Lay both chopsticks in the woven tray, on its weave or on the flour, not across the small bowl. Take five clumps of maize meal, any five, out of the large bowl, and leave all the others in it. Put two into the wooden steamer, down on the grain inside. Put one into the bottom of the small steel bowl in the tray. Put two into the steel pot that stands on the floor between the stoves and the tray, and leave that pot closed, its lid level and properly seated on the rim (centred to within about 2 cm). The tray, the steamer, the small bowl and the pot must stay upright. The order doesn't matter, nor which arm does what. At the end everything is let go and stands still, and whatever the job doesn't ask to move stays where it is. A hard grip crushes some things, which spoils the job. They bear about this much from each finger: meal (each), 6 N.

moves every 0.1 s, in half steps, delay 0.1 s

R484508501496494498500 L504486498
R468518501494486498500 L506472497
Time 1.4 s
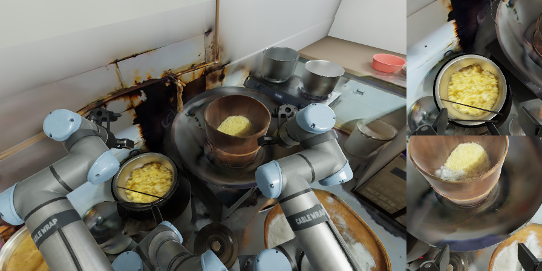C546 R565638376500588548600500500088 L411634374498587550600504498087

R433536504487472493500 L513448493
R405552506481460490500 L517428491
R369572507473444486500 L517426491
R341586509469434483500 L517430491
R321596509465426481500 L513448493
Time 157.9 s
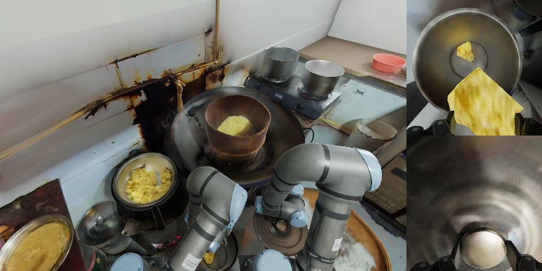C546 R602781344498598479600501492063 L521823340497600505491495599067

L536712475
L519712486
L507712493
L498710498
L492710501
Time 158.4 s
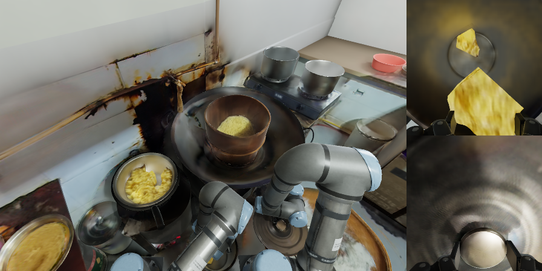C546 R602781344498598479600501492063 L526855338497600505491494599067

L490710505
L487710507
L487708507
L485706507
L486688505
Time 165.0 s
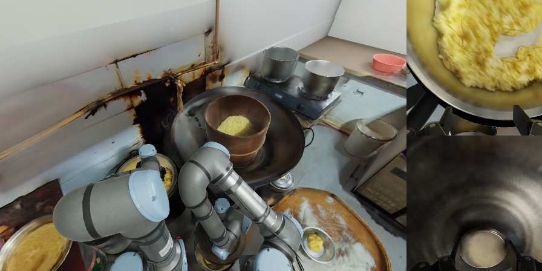C546 R514808338499598483599498486063 L422736387497600496541505591077

R473716486494490503490 L373524559492510501500
R475706486496490504490 L400538546494508501500
R481678488496492504490 L433564530496506500500
R487654491498494502490 L458586521
R493630493 L475588512
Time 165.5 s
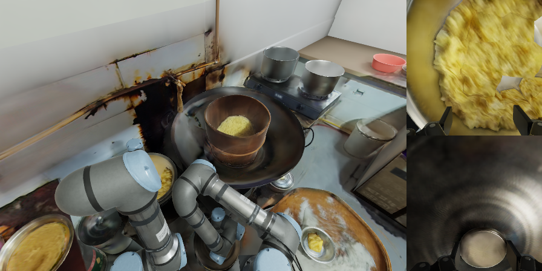C546 R510839336498598480600500491063 L407741394496600492546509588077

R497614494 L485586507
R498590496 L494564501
R498570496 L496542500
R500552498 L498524500
R500542498 L498514500
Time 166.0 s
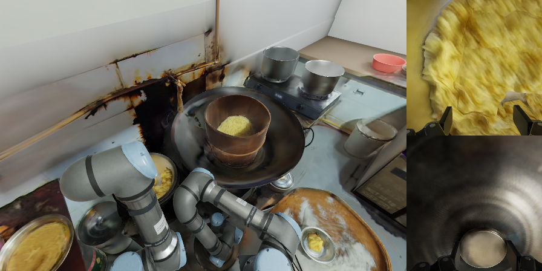C546 R509853336498598480600500492063 L405751395496600492546509588077

R500528498 L498508500
R500518498 L498504500
R500510498
R500506498
hold
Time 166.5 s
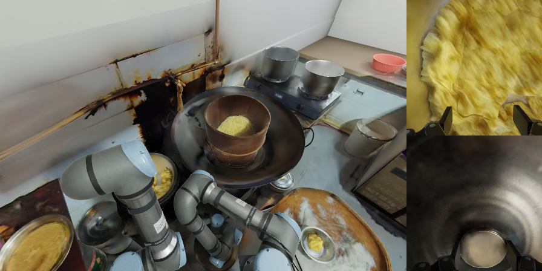C546 R509856336498598480600500492063 L405752395496600492546509588077

hold
hold
hold
hold
R500498500500500500514 L500512500
R500498500500500500514 L500524500
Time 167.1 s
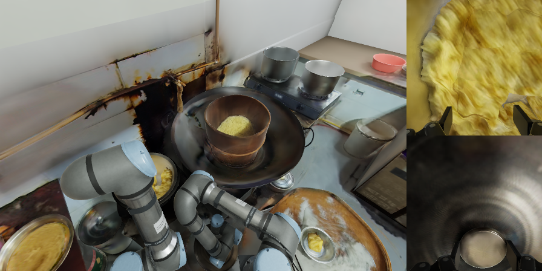C546 R509857336498598480600500492063 L405752395497600492546509588078

R500498500500500500514 L498538500500502502500
R500496500500500500514 L498550498
R500478500500500500513 L498548498
R500460502 L500544498
R498420502499500506500 L500538498
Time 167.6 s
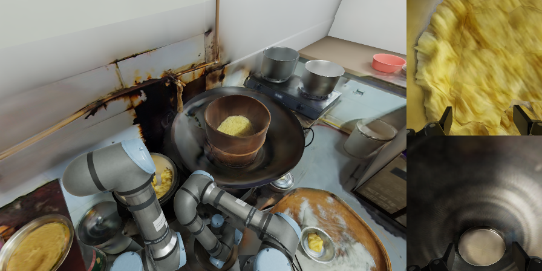C546 R509856335499598479600500492076 L404757395496600492547509588078

R498388502501502510500 L500532498
R498362502502502520500 L500524498
R498348502504504528500 L500516500
R498364502505504531500 L500510500
R498382502505504531500 L500506500
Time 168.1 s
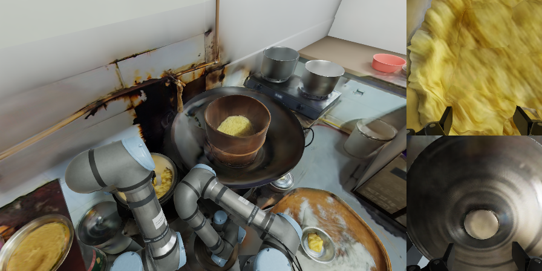C546 R509838335490598480599508491076 L404761395496600492547509588078

R498418502504502522500 L502506500
R498448502503500514500 L502504500
R498472502501500508500
R498486502
R498494502
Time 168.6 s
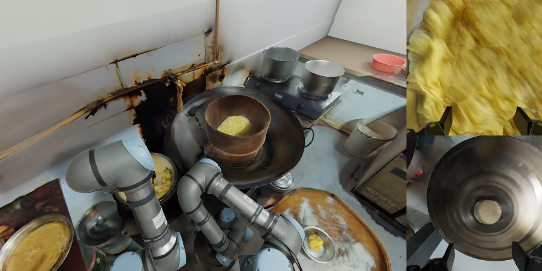C546 R509828335481596482598517490076 L405761395496600492547509588078

R498496504
hold
hold
hold
L500500502500502500500
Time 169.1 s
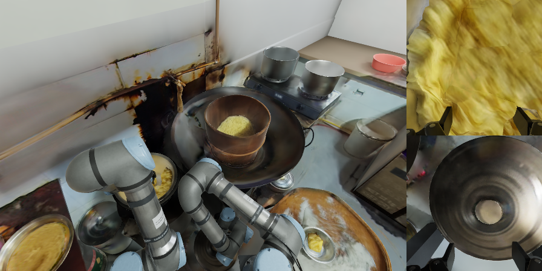C546 R509827336481596482598518490076 L405761395496600492547509588078

L503500506
L505500508500504500500
L507500511
L507500513500504500500
L509498513
L509498513500504500500
L509498513
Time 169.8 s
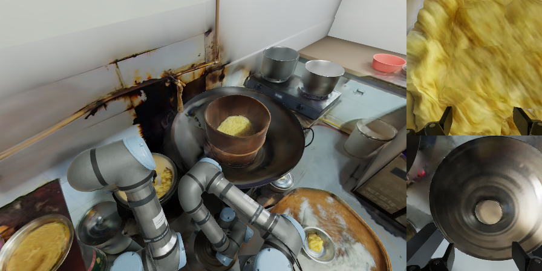C546 R509827336481596482598518490076 L406761397495600492549509587078

L507498511
L505498508500504498500
L504500504
L502504502
L502506502
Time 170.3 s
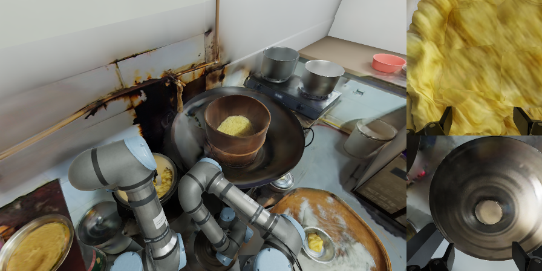C546 R509827336481596482598518490076 L407761398496600492550509586078

L502508500
L500508502
L500506502
hold
hold
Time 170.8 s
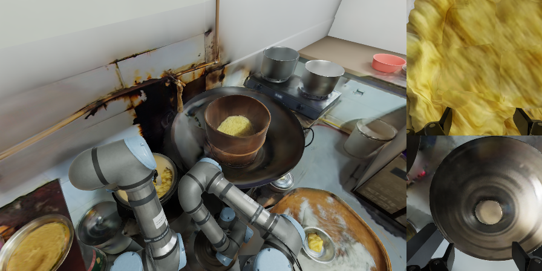C546 R509827336481596482598518490076 L407762398496600492551509586078

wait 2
L500504500
L500506500
L498508498
L498510496
L497506492500500500494
L497502490500500500494
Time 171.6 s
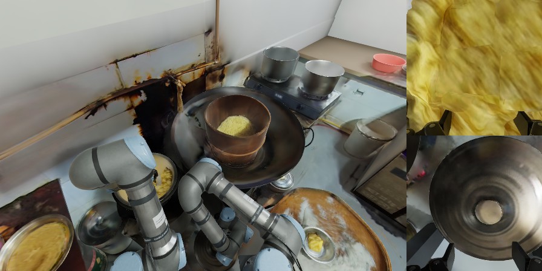C546 R509827336481596482598518490076 L406763398496600493551508586078

L497500488500500500488
L497498490500500500488
L497496494500500502493
L498496496500500502494
L498496496
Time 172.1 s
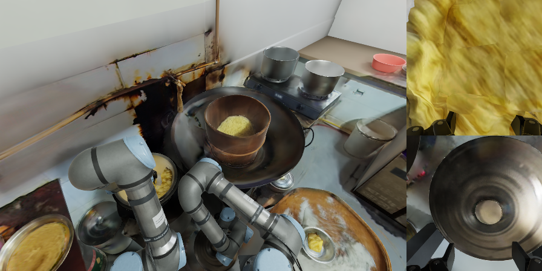C546 R509827336481596482598518490076 L406763397496600492551508586066

L500498496
L500498498
hold
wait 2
L500498500500500500505
L500498500500500498505
